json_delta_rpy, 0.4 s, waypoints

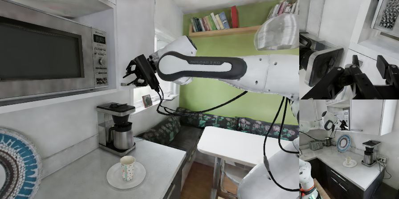R 591 44 562, 89 4 -46, 43 28 86, 32. Camera 113 601 613, 52 -83 -20, -85 -53 1

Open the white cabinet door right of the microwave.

{"arm": {"position": {"x": -4.3, "y": -72.0, "z": -8.1}, "rotation": {"roll": 13.6, "pitch": -1.1, "yaw": -6.4}, "grip": 0.45}}
